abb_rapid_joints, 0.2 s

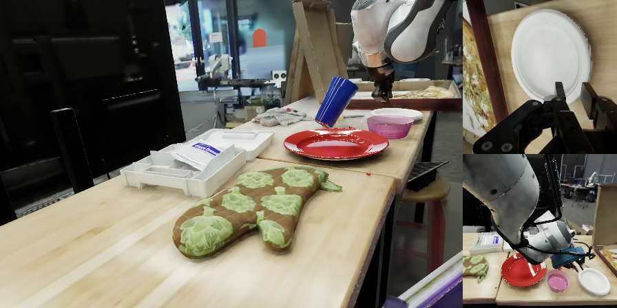R joints -30 -2 2 -140 -64 150 10, 468 -304 88, 15 -59 -79, -21 76 -61, 24. Camera -78 585 270, 82 -47 -32, -52 -85 -9
MoveAbsJ [-29.8,-2.4,2.0,-139.7,-63.6,149.8,10.0], vmax, fine, tool0;
g_MoveTo 24.3;

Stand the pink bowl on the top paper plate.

MoveAbsJ [-30.0,-5.6,1.4,-142.4,-59.3,151.5,4.5], vmax, fine, tool0;
g_MoveTo 24.4;
